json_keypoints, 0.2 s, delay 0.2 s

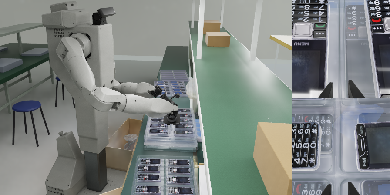R 575 10 116, -17 68 -71, 97 24 -1, 15. L 557 204 113, 66 15 -73, 24 -97 1, 15. Camera 996 -1664 920, -31 89 -34, 94 34 0
{"right": {"points": [595.8, -71.1, 201.5, 557.8, 6.0, 116.0, 591.9, 14.4, 115.6]}, "left": {"points": [477.9, 185.7, 201.6, 561.4, 187.1, 113.7, 553.1, 221.0, 113.3]}}

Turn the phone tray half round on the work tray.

{"right": {"points": [596.2, -71.1, 209.3, 557.6, 6.7, 124.5, 592.6, 15.3, 124.2]}, "left": {"points": [478.5, 185.9, 209.8, 561.3, 187.1, 121.1, 552.8, 221.8, 120.9]}}
